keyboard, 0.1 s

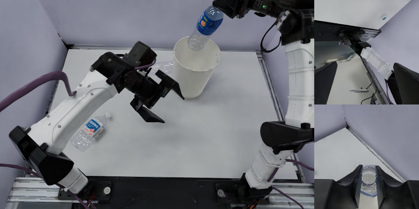R 181 316 507, -75 10 65, 66 -1 75, 23. L 46 526 265, 58 81 0, 63 -45 64, 93. Camera 799, 1 88 47, 100 -1 0

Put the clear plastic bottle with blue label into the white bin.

R> r1 s1 x23 L> x1
